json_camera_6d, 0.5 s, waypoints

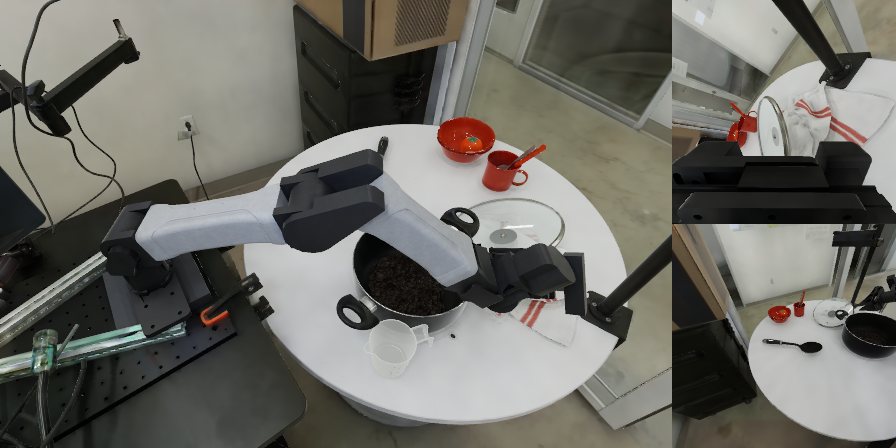R 330 76 714, 64 -16 75, 12 99 10, 35. Camera 697, -3 -67 -74
{"arm": {"position": [0.330, 0.076, 0.714], "rotation": [0.757, -0.027, -0.652, 0.122, 0.987, 0.102], "gripper": 0.035}}

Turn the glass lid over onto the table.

{"arm": {"position": [0.336, 0.077, 0.716], "rotation": [0.733, -0.040, -0.679, 0.134, 0.987, 0.086], "gripper": 0.035}}
